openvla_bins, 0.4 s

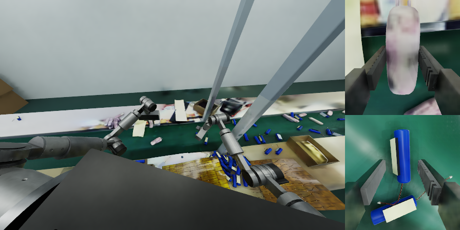R 232 162 811, 5 43 90, 63 -71 31, 36. L -184 74 846, -3 53 85, 100 0 4, 32. Base. Head 14 46. Camera 716, 0 -70 -72

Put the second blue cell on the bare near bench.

128 136 143 128 128 127 78 121 71 174 130 158 154 0 128 128 128 128 128
